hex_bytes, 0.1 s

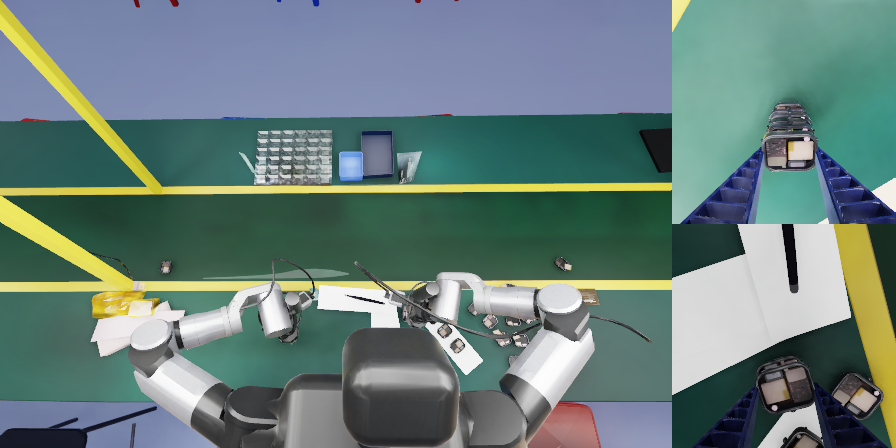R 212 1221 253, -24 97 8, 31 0 95, 47. L -184 1178 187, -1 100 0, 68 0 -73, 44. Camera 1259, -2 91 42, 100 2 0

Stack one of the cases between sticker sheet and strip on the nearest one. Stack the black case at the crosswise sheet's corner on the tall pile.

7FA7FD808800800800FE77ED80580C800800800FFF
